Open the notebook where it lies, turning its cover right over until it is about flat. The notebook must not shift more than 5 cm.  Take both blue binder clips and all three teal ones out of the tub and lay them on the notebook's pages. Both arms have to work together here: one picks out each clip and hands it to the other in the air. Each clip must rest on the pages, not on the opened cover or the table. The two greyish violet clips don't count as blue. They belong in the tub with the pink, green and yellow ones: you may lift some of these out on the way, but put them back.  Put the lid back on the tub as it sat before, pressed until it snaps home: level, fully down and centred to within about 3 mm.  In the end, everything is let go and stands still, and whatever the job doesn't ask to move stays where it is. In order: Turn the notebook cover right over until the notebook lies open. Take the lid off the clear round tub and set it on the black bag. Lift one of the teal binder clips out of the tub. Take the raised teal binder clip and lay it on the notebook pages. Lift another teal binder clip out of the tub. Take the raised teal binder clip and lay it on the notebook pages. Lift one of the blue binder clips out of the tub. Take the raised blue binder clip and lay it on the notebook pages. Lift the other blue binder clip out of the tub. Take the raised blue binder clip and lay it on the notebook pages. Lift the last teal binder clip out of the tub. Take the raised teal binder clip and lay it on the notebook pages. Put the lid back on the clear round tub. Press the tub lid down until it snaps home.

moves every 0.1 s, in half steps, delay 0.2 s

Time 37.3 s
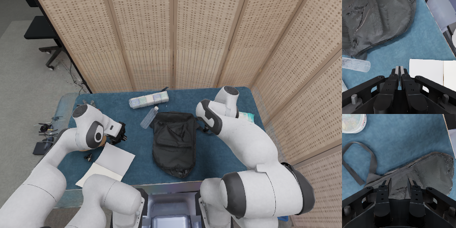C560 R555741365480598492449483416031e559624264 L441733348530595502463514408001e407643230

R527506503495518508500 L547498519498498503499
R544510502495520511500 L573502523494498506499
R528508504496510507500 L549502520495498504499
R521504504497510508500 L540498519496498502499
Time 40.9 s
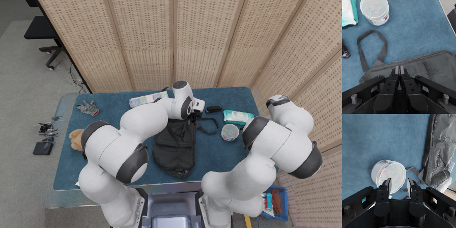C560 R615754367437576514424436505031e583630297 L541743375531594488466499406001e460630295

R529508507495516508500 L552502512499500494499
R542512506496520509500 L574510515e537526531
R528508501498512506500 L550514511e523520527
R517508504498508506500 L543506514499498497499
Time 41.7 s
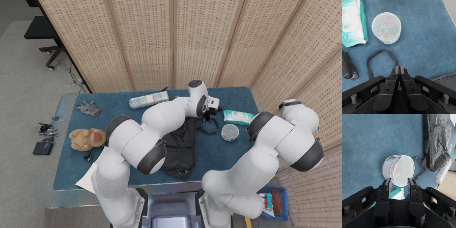C560 R625758367431569524435427523031e591636304 L564747379535593487467499406001e473638303

R502520508507500519500 L551508509499500494499
R508534503509500523500 L574518510
R511526502506500513500 L549518508498502499499
R501516506506500513500 L542518506499500497499
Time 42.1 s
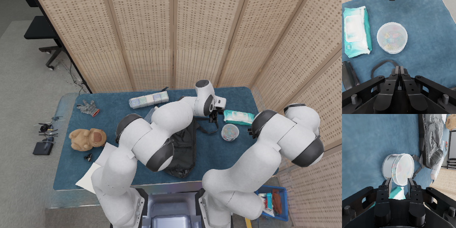C560 R626763368424559527445419520031e597641309 L575750381538592486466499406001e479644307

R496518509506500516500 L544524502
R501536503507500522500 L559538498
R504530500506500513500 L545532501
R501514506505500510500 L527520499
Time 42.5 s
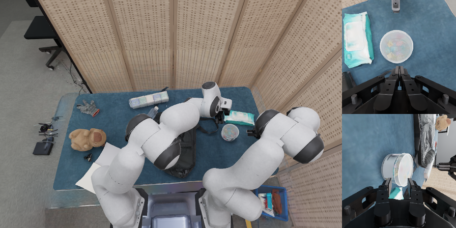C560 R626768368417548529455413517031e604648313 L584756381538591485466499406001e485650310

R500508507503500509500 L518518498
R501516503504500512500 L520526494
R504520500503500509500 L521524497
R502510504503500507500 L516514498
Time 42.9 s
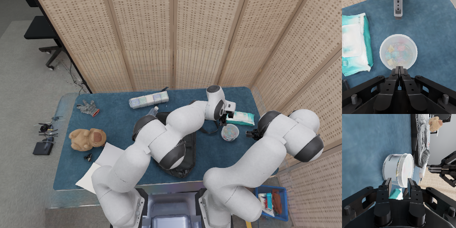C560 R625771368414541530462409514031e609654316 L589761380538591485466499406001e490655311

R501506506504500505500 L513510499
R501508503 L513510499
R502510501501502506500 L511512498
R501508503 L511510498
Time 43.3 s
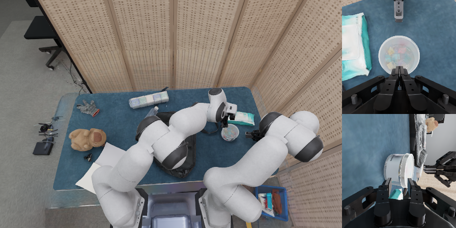C560 R625773368412537531465407512031e612657317 L591764380539591485466499406001e492658312

R502508504501500506500 L511510498
R502506504 L510506499
L504502500
hold
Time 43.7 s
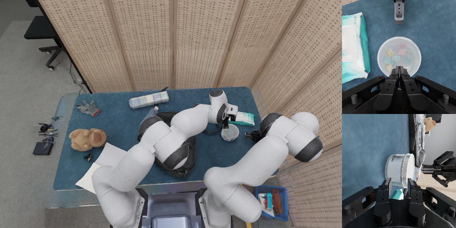C560 R625774368411534531468406512031e613659317 L593766379539591485466499406001e493660312

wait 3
R486502500 L493502503499500497499
R471504498 L487506506
R466504502 L488514504
R472502506 L496518500
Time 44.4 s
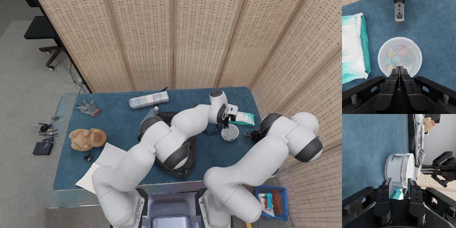C560 R623774368411534531469406512031e613659317 L592767380540591485467499406001e493660313

R483498508 L505518496
R484500506 L503518499
R485500505 L501512503
R486500503 L502510501
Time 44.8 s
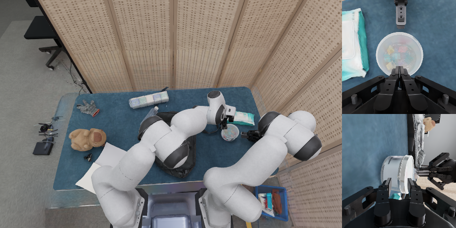C560 R618775370411534531468406512031e611658318 L591771380539591485467499406001e493661314

R488500504 L502512501
R488500504 L502512501
R488500504 L502512501
R488500504 L500514500
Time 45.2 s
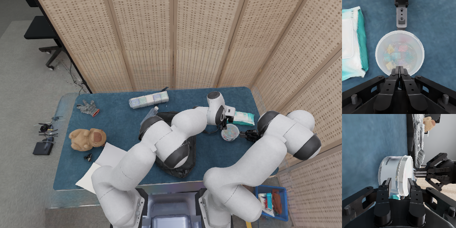C560 R616775371411534531468406512031e610657318 L591772380540591485467499406001e493662314

R491500503 L500514500
R492500502 L500514500
R493500500 L500514500
L500514500
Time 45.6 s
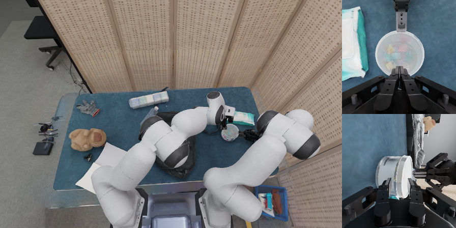C560 R614775372411534531468406512031e609656318 L592772380540590485467499406001e493662314

L500514500
L500514500
L500514500
L500514500
L500514500
L500514500
R500500500500500500469 L500524500
R500500500500500500469 L500532500
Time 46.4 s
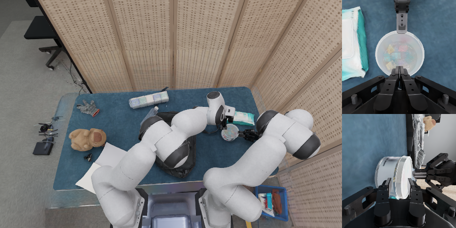C560 R613775372411534531468406512031e609656318 L592772380540590485467499406001e493662314

R497498501502500501472 L500532500
R494496501501500503481 L501532498
R492500502502498501485 L499532497
R492500502502498501485 L499532497
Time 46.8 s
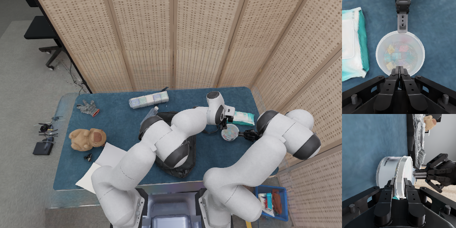C560 R614775371412535532468406512015e608655318 L592772381541590485467499406001e493662314

R492500502499498502485 L499532497
R493498503498500499490 L499532497
R493496503498500496490 L499532497
R494494501497498493490 L500532496
R497492501498498492490 L500532496
R497492501497498493490 L503532495
R498492499497500493490 L503532495
